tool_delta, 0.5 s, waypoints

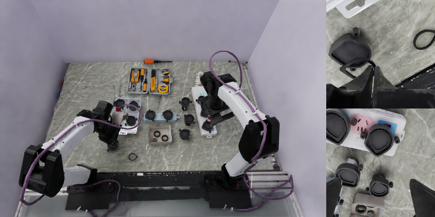R 225 812 458, 24 97 7, 33 -2 -94, 88. L -218 893 353, 30 95 10, 85 -21 -48, 3. Camera 953, 1 85 52, 100 -1 0

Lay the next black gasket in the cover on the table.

R500500500500500500501 L498493501493500509497
